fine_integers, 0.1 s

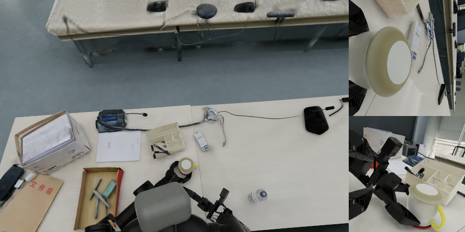R 227 -101 137, 67 68 -32, -5 -38 -92, 50. L 381 -134 13, 54 -75 -38, -81 -59 3, 86. Camera 58 -49 1323, 48 -2 -88, -8 -100 -2
22715,-10106,13728,-18782,5275,-6802,4988,38126,-13398,1287,20187,-9985,13255,8570

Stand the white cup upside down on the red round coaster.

22718,-10111,13726,-18791,5283,-6816,4995,38126,-13398,1288,20223,-9994,13234,9240
